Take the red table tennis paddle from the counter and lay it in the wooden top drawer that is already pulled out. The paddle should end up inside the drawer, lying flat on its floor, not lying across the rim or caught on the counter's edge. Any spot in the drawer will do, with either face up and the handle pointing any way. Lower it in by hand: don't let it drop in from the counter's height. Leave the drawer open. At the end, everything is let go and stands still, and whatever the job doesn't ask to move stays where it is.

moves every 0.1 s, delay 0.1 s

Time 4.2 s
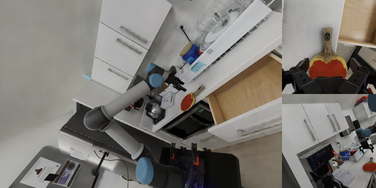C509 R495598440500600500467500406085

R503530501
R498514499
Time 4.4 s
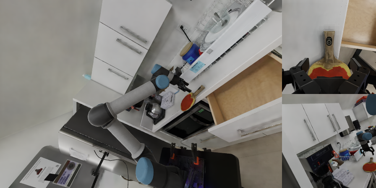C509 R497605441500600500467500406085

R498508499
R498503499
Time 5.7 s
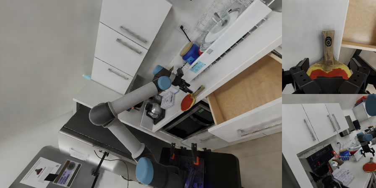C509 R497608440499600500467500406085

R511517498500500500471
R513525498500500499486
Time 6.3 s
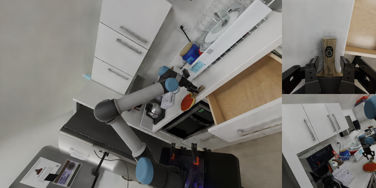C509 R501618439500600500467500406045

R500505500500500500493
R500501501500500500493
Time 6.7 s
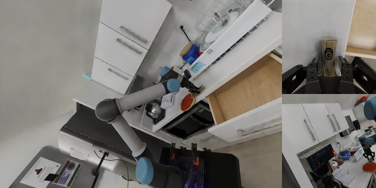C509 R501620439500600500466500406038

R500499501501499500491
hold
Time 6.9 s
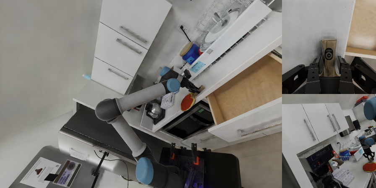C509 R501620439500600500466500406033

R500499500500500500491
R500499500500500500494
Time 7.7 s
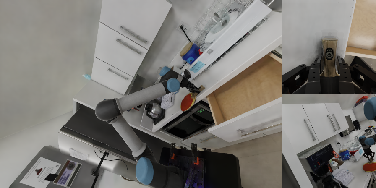C509 R500620439500600500467500406029

hold
R501493500
R501487500
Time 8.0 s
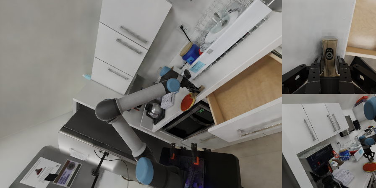C509 R500620439500600500467500406029

R503470497
R504459494
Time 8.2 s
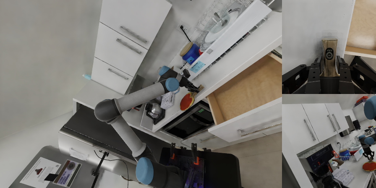C509 R501618439500600500467500406029

R513456482
R520463472500501500490
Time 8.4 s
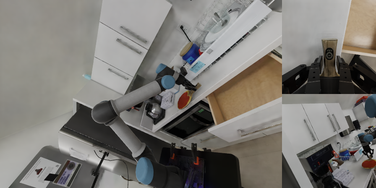C509 R502609438500600500467500406029

R531480455500503500490
R537493446500504500490
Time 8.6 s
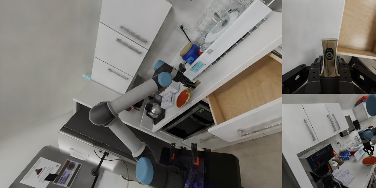C509 R506603432500600500466500406029

R542505439500505500490
R543508438500506500490
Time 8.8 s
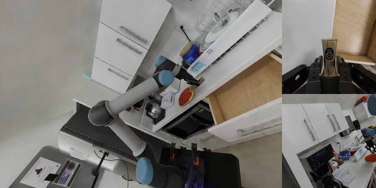C509 R512602422500600500464500407029

R542510438500506500490
R543511437500506500490
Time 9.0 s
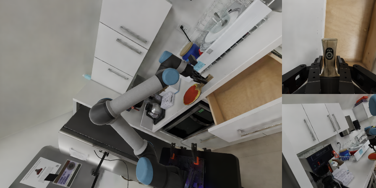C509 R520603411500600500460500408029

R543511438500505500490
R543512438500504500490
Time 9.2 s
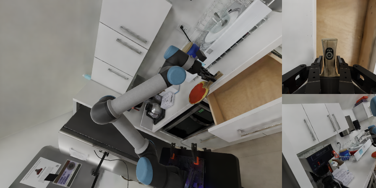C509 R527605400500600500457500410029

R537511445
R532510452500501501490
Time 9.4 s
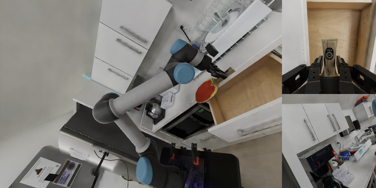C509 R535606389501600500455500411029

R521507467
R515506478
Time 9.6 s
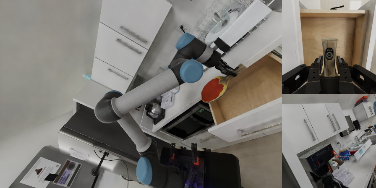C509 R540607380500600500455500411029

R506505490
R503504495
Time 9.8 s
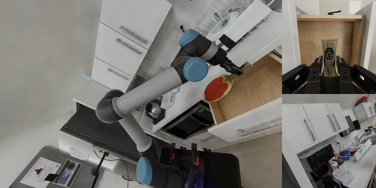C509 R543608377500600500454500411029

R499504499
R499503499
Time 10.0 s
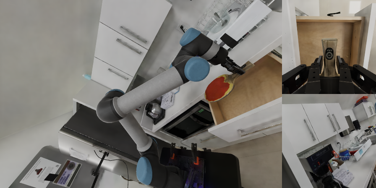C509 R543608377500600500454500411029

R499503500
hold
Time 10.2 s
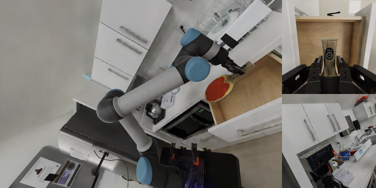C509 R543608377500600500454500411029

hold
hold
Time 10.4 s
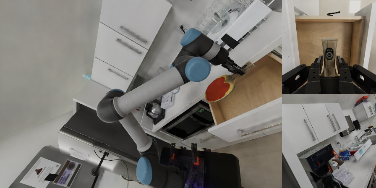C509 R543609376500600500454500411029

hold
R500506499
R499512499
R499529498
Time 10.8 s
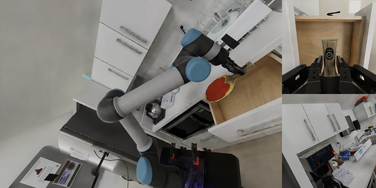C509 R543610376500600500454500411029

R498542498500501500490
R499556498
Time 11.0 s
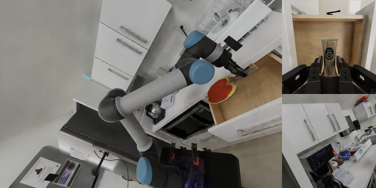C509 R543615376500600500454500411029

R499560499
R500564500
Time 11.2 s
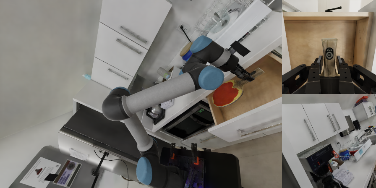C509 R543625376500600500454500411029

R500564500
R500561500
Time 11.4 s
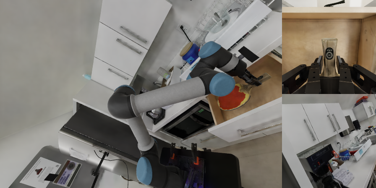C509 R543637376500600500454500411029

R499558500
R499543500
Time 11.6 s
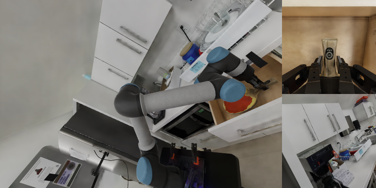C509 R543648376500600500454500411029

R499531500
R500517500
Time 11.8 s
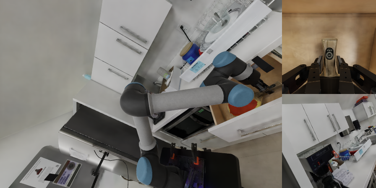C509 R542656376500600500454500411029

R501513500
R501505500
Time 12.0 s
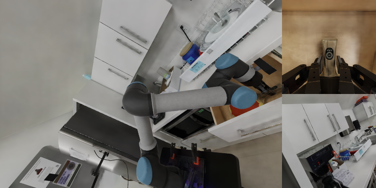C509 R542659376499600500454500411029

R501502500
hold
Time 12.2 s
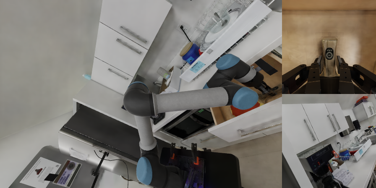C509 R542660376499600500454500411029

hold
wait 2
R501499500500500499533
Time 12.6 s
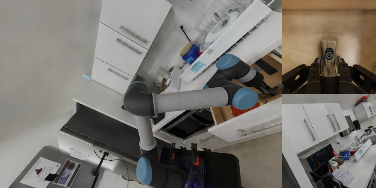C509 R542660376499600500454500411029

R501498500500500499533
R501498500500500500533
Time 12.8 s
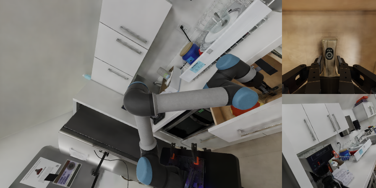C509 R542660376500600500454500411033

R500498500500500500525
R500493500500500500513
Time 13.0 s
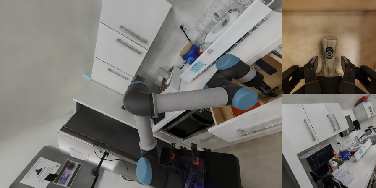C509 R543660376500600500454500411055

R500489500
R500472500500500500505
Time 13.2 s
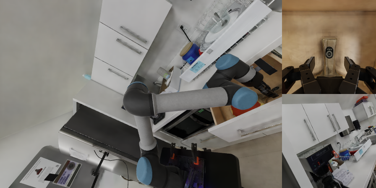C509 R542659376500600500454500411062

R500459500500500500505
R500439500500500500515
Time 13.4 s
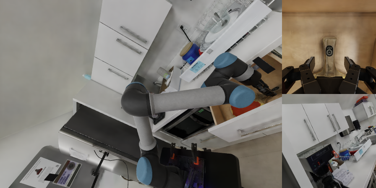C509 R542654376500600500454500411064

R500431500500500500511
R500425500500500500518
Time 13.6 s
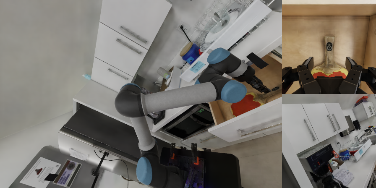C509 R542643376500600500454500411071

R500425500500500500509
R500433500500500500508
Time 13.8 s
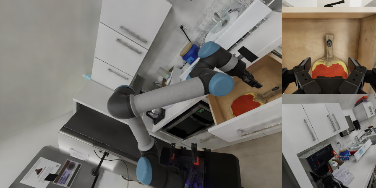C509 R542630376500600500454500411081

R500441500
R501460500
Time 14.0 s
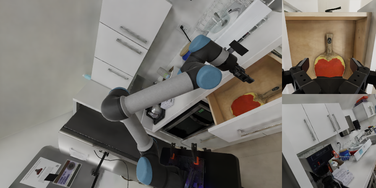C509 R542618376500600500454500411085

R501472500
R500488500
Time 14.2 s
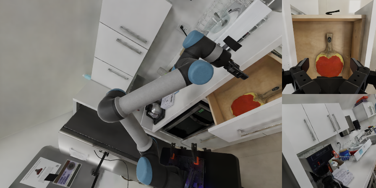C509 R542612376500600500454500411085

R500494500
hold
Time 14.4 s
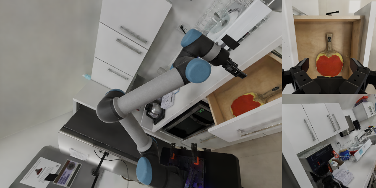C509 R542609376500600500454500411085

hold
hold
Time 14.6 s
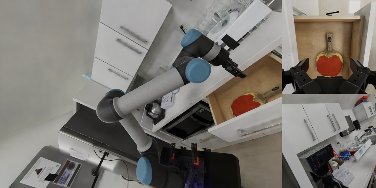C509 R542609376500600500454500411085

hold
hold
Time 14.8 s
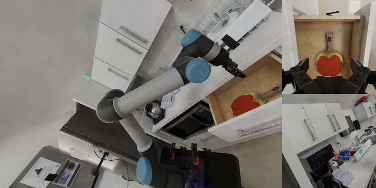C509 R542609376500600500454500411085

hold
hold
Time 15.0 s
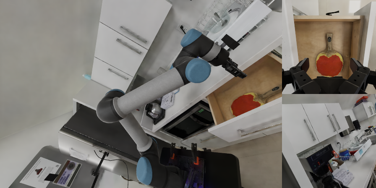C509 R542609376500600500454500411085

hold
hold
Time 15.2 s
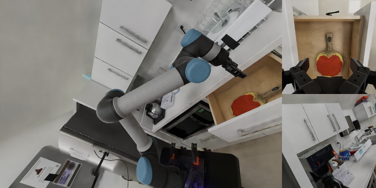C509 R542609376500600500454500411085

hold
hold
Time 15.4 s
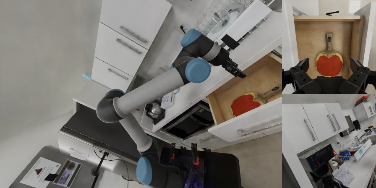C509 R542609376500600500454500411085

hold
hold
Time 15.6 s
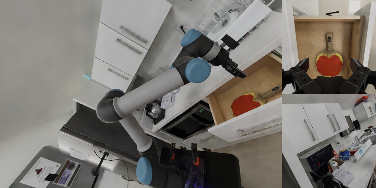C509 R542609376500600500454500411085

done
